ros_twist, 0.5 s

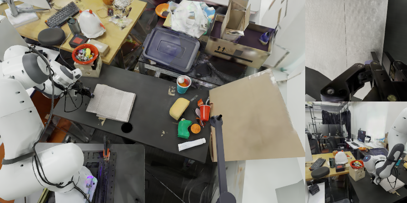R 546 51 68, -10 -47 -88, 22 85 -48, 13. Camera -101 -346 1213, 46 -1 -89, -2 -100 0

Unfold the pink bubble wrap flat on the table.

twist: {linear: {x: 0.009, y: 0.114, z: 0.030}, angular: {x: 0.00, y: 0.00, z: -0.08}}
gripper: {position: 0.000}
